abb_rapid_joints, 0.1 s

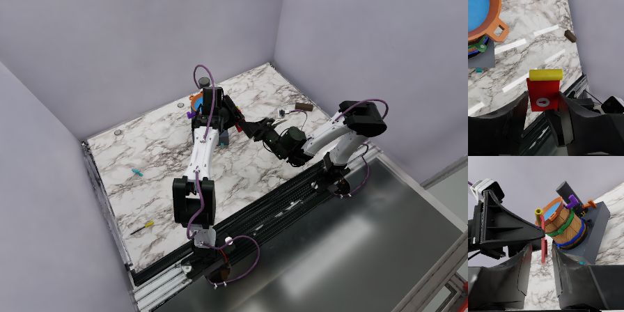R joints 60 85 28 77 51 28, 292 -45 242, 97 11 20, 22 -70 -68, 33. L joints -37 93 85 -27 18 -39, 327 -23 246, 44 -71 -55, -30 -70 65, 48. Camera -183 311 940, 45 -29 -85, -54 -84 0
T_ROB_R: MoveAbsJ [59.7,84.7,27.9,77.2,51.3,27.5], vmax, fine, tool0;
T_ROB_R: g_MoveTo 33.2;
T_ROB_L: MoveAbsJ [-36.9,93.3,85.0,-27.2,17.8,-39.4], vmax, fine, tool0;
T_ROB_L: g_MoveTo 47.8;

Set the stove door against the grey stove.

T_ROB_R: MoveAbsJ [59.1,85.7,28.5,75.5,50.4,27.9], vmax, fine, tool0;
T_ROB_R: g_MoveTo 32.2;
T_ROB_L: g_MoveTo 35.7;
